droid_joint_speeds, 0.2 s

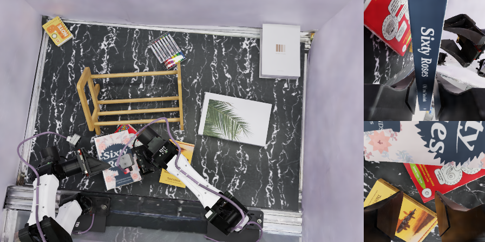R joints 52 110 87 -50 -32 -60, 203 58 93, -26 51 -82, 89 45 -1, 50. L joints 28 69 26 -49 71 -1, 167 210 110, 43 -84 -33, 21 -26 94, 22. Camera 212 -69 1231, 13 1 -99, 8 -100 0

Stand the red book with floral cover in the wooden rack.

[-0.01, 0.00, 0.00, 0.00, 0.00, -0.01, 0.46, 0.01, 0.04, 0.02, -0.04, 0.00, 0.08, 1.00]
